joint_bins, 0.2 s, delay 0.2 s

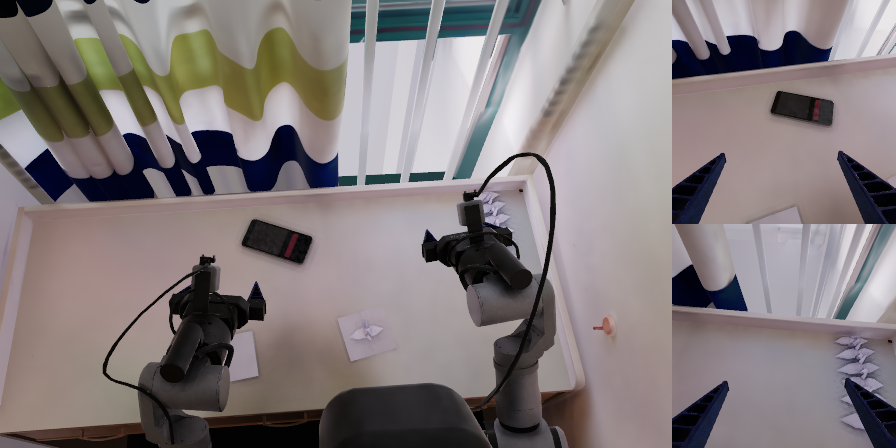R joints -27 -12 -8 -115 -14 81 -91, 535 -227 192, 80 11 -59, 13 -99 1, 103. L joints -9 10 8 -138 15 83 91, 445 220 202, 82 -13 -56, -15 -99 1, 103. Camera 41 34 1228, 45 -2 -89, -7 -100 -1

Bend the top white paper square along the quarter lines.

128 128 128 128 128 128 128 255 129 134 118 130 120 138 112 228
